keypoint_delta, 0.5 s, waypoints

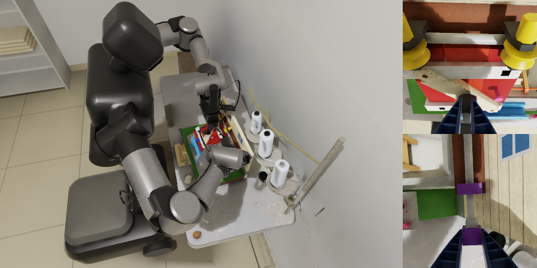R 175 917 511, 37 85 37, 85 -48 24, 22. L 39 919 711, 5 100 0, 32 -1 -95, 10. Camera 1085, 0 80 59, 100 0 0

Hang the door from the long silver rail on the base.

R497501508518490506481511495 L500500500497500509503500490
